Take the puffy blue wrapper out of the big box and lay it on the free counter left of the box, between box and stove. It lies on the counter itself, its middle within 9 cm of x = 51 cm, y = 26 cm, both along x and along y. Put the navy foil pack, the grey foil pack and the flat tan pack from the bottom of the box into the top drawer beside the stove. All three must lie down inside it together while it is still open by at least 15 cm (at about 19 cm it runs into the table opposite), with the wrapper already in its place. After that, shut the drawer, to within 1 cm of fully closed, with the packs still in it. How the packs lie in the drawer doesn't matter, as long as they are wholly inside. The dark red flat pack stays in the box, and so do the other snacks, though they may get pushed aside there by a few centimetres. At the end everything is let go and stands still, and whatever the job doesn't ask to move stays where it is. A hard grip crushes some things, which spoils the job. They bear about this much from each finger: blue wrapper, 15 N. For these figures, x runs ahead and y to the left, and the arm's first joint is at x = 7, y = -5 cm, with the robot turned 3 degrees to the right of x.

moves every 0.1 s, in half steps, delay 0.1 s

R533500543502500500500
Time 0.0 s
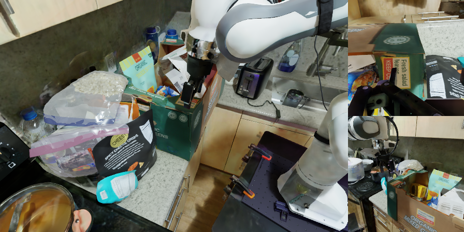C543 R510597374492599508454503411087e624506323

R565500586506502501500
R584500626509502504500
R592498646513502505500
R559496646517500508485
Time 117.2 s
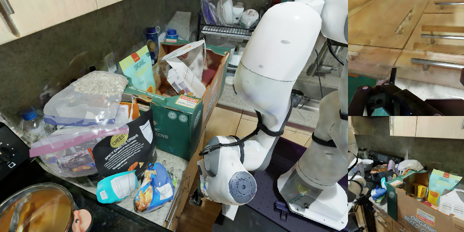C543 R518679343481587546451532419087e567517338

hold
hold
hold
hold
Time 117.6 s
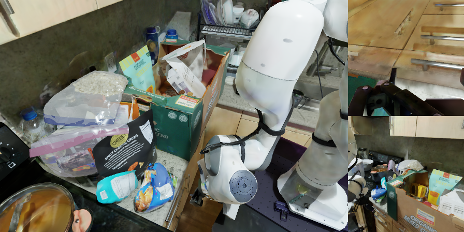C543 R518679343481587545451532419087e568517338

hold
hold
hold
hold
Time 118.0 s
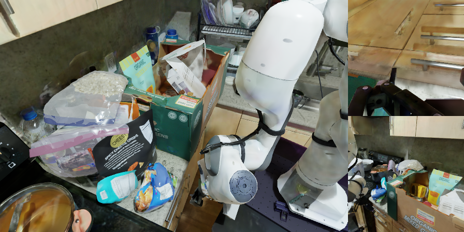C543 R518679343481587545451532419087e568517338

hold
hold
hold
hold
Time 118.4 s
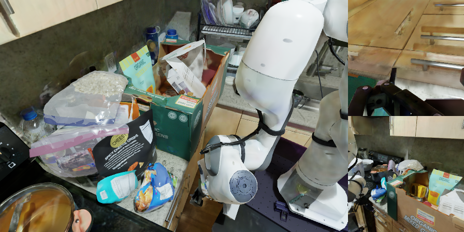C543 R518679343481587545451532419087e568517338

hold
hold
hold
hold
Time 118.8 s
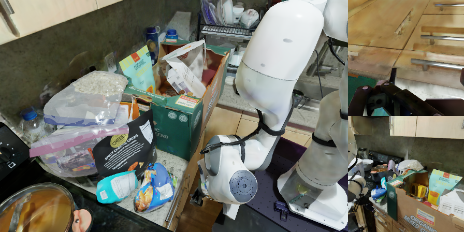C543 R518679343481587545451532419087e568517338

done
